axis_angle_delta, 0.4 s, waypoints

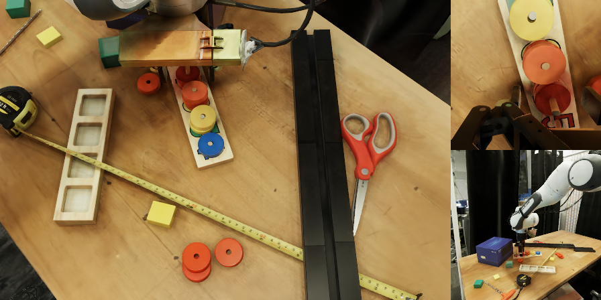R 686 -35 28, 0 0 -100, -62 78 0, 64. Camera 406 -336 568, 35 29 -89, 61 -79 -2

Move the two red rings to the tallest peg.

position: 0.0 0.1 0.0; gripper: 2.4
